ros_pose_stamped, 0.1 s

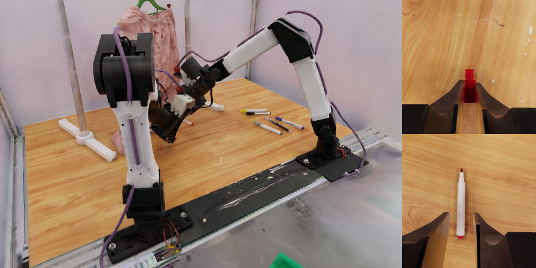R 433 -23 51, 70 18 -69, 26 -97 1, 27. L 303 106 43, 29 -64 -71, -96 -22 -20, 13. Camera -422 409 532, 74 -43 -52, -50 -86 0
right_pose: {position: {x: 0.4328, y: -0.0233, z: 0.0514}, orientation: {x: -0.913, y: -0.121, z: -0.388, w: 0.049}}
right_gripper: {position: 0.0274}
left_pose: {position: {x: 0.3027, y: 0.1062, z: 0.0427}, orientation: {x: 0.698, y: -0.606, z: 0.347, w: 0.157}}
left_gripper: {position: 0.0128}

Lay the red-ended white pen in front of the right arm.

right_pose: {position: {x: 0.4377, y: -0.0198, z: 0.0578}, orientation: {x: -0.908, y: -0.110, z: -0.401, w: 0.051}}
right_gripper: {position: 0.0283}
left_pose: {position: {x: 0.3038, y: 0.0999, z: 0.0494}, orientation: {x: 0.686, y: -0.608, z: 0.364, w: 0.164}}
left_gripper: {position: 0.0000}
